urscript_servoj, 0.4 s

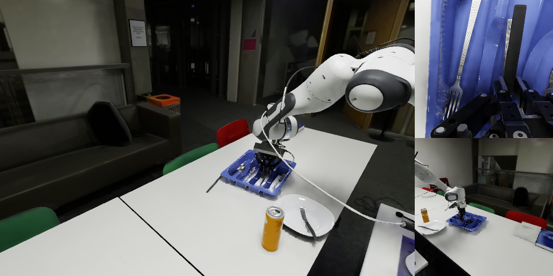R joints 20 41 -35 -108 37 139 36, 617 -138 56, 3 1 -100, 95 32 3, 14. Camera 201 752 634, 62 -68 -39, -74 -68 1
servoj([0.3570, 0.7174, -0.6094, -1.8815, 0.6418, 2.4258, 0.6245])
rq_move(214)

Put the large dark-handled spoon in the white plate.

servoj([0.3802, 0.7075, -0.6319, -1.8942, 0.6112, 2.3984, 0.6434])
rq_move(255)
